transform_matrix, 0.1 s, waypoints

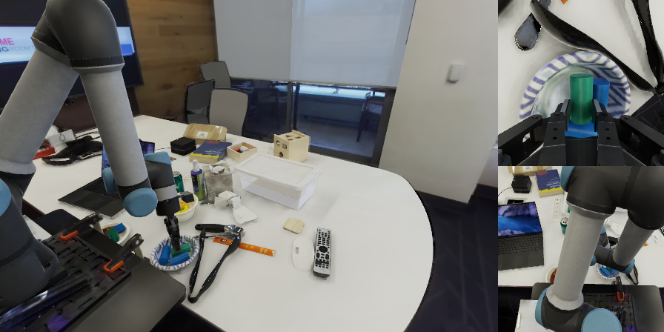R 339 -99 49, -24 -32 -92, -47 -79 39, 26. Camera -52 -639 641, 75 48 -45, 52 -85 -4
matrix: 0.853 -0.465 -0.237 0.339 -0.521 -0.792 -0.318 -0.099 -0.040 0.395 -0.918 0.049; gripper: 0.026

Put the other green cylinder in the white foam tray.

matrix: 0.851 -0.470 -0.234 0.379 -0.524 -0.791 -0.317 -0.085 -0.036 0.393 -0.919 0.114; gripper: 0.000
